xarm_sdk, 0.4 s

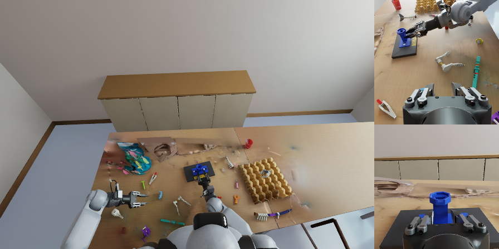R 562 -43 49, 95 20 -23, 20 -98 0, 37. L 321 306 179, 18 -70 -69, -98 -15 -11, 36. Camera -54 53 1290, 66 -1 -75, -4 -100 -2
right.set_servo_cartesian([561.6, -43.0, 49.2, -179.5, -76.7, 11.1])
right.set_gripper_position(348)
left.set_servo_cartesian([320.8, 306.0, 178.5, -170.6, -45.8, -88.2])
left.set_gripper_position(343)

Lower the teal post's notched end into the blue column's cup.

right.set_servo_cartesian([536.5, -49.8, 58.6, -179.3, -76.9, 11.1])
right.set_gripper_position(339)
left.set_servo_cartesian([292.7, 280.6, 141.7, -173.7, -41.2, -92.8])
left.set_gripper_position(341)
